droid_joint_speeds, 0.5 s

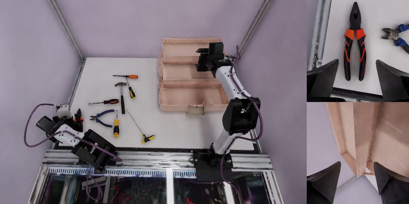R joints 5 99 88 -26 4 92, 505 -232 263, 81 1 -59, -59 -1 -81, 66. L joints 63 53 26 -30 37 42, 162 457 75, 72 12 -69, 17 -99 1, 77. Camera -205 -8 944, 52 2 -85, 3 -100 -1

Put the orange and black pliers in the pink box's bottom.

[0.00, 0.00, 0.00, 0.00, 0.00, 0.00, 0.29, 0.00, 0.00, 0.00, 0.00, -0.01, -0.01, 0.15]
